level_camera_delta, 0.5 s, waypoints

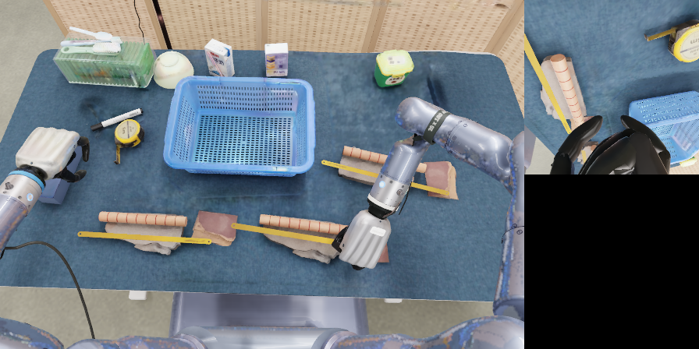R 179 774 227, 20 96 21, -20 25 -95, 11, tips -26 100 104, -48 111 131, -46 76 90, -56 72 72, -63 75 50. L -384 666 368, 44 89 12, 9 -18 98, 19, tips 20 97 109, 46 114 133, 39 78 83, 46 78 64, 56 80 46. Camera 826, -1 89 46, 100 2 0

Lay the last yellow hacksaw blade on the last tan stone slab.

R503510496500498498489t500500500m500500500 L500500500500500500505t500500499i500500500
